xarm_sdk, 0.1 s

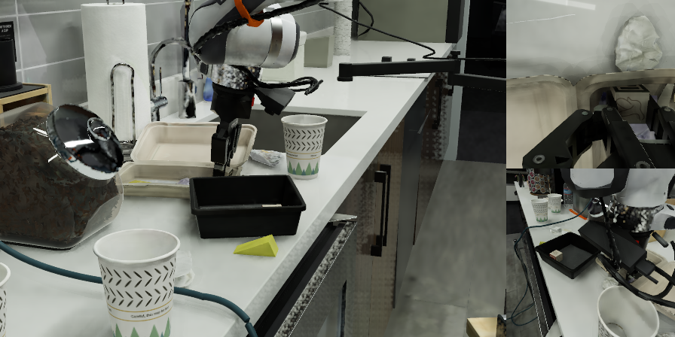R 603 476 25, 3 16 -99, -98 22 0, 30. Camera -614 445 385, 96 -2 -28, -2 -100 0
arm.set_servo_cartesian([603.1, 475.6, 25.3, 179.8, 9.5, -102.6])
arm.set_gripper_position(289)

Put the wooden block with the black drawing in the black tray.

arm.set_servo_cartesian([602.7, 475.4, 26.3, 179.9, 9.5, -102.6])
arm.set_gripper_position(0)
